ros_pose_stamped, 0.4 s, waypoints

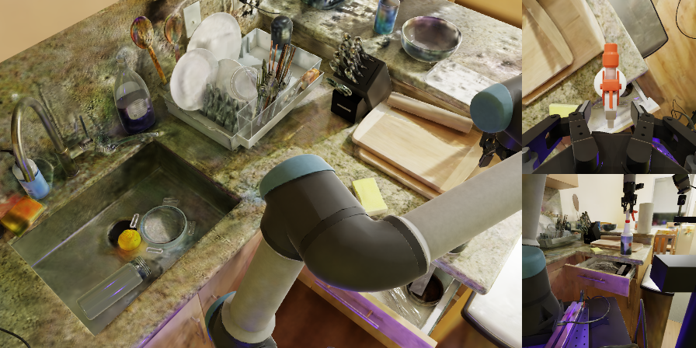R 454 -453 460, -1 0 -100, -94 -34 1, 54. Camera -217 -4 1247, 62 6 -78, 10 -100 0
pose: {position: {x: 0.4544, y: -0.4531, z: 0.4605}, orientation: {x: 0.820, y: -0.573, z: -0.003, w: 0.002}}
gripper: {position: 0.0537}

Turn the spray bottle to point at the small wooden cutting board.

pose: {position: {x: 0.4536, y: -0.4522, z: 0.4499}, orientation: {x: 0.821, y: -0.572, z: -0.001, w: 0.000}}
gripper: {position: 0.0033}
